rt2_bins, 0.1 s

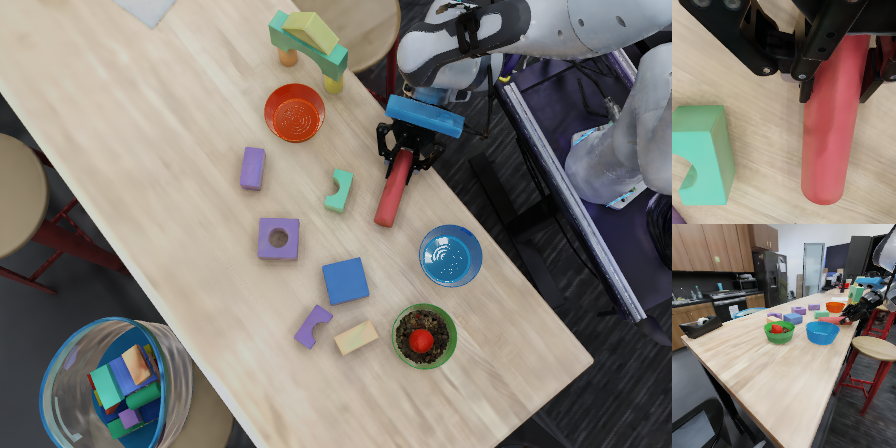R 402 -167 22, 55 53 -64, -69 73 0, 36. Camera 668 71 1243, -9 -17 -98, -88 47 0

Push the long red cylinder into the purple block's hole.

0 131 128 137 123 132 130 255
